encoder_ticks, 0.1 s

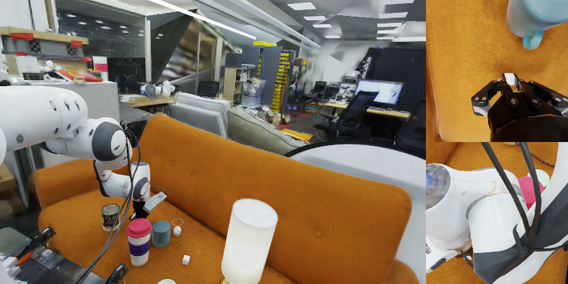R joints 15 94 2 -61 -2 153 -74, 614 182 7, -1 0 -100, -100 1 1, 27. Camera -60 -426 791, 88 34 -34, 38 -92 8
2221,3113,2070,1359,2030,3792,1207,27

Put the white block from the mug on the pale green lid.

2222,3120,2070,1375,2030,3783,1207,0
